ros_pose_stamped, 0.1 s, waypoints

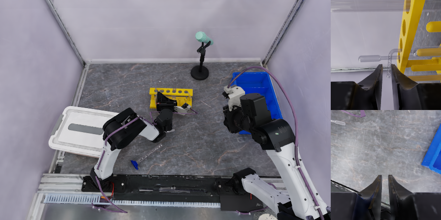R 200 -216 265, 64 30 -71, 42 -91 0, 11. L 425 57 116, 100 0 -3, -3 -1 -100, 12. Camera -154 -13 967, 50 4 -87, 3 -100 -4
right_pose: {position: {x: 0.1999, y: -0.2163, z: 0.2651}, orientation: {x: -0.903, y: -0.200, z: -0.371, w: 0.084}}
right_gripper: {position: 0.0107}
left_pose: {position: {x: 0.4251, y: 0.0572, z: 0.1164}, orientation: {x: -0.509, y: 0.507, z: -0.495, w: 0.488}}
left_gripper: {position: 0.0116}

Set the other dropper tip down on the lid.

right_pose: {position: {x: 0.1990, y: -0.2167, z: 0.2648}, orientation: {x: -0.901, y: -0.206, z: -0.372, w: 0.082}}
right_gripper: {position: 0.0112}
left_pose: {position: {x: 0.3936, y: 0.0588, z: 0.1184}, orientation: {x: -0.514, y: 0.511, z: -0.487, w: 0.488}}
